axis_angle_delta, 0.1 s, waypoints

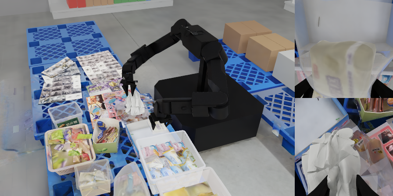R 428 -72 195, 13 50 -85, 81 -55 -20, 33. L 371 306 200, 4 -12 -99, -100 2 -5, 70. Camera 867 1484 1270, -28 -78 -56, -94 34 0

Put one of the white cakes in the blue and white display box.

right position: -0.2 -7.1 -0.7; rotation: -0.09 0.05 -0.99 9.5; gripper: 0.0
left position: -0.5 -6.9 -1.5; rotation: 0.72 0.66 -0.20 1.9; gripper: 6.7
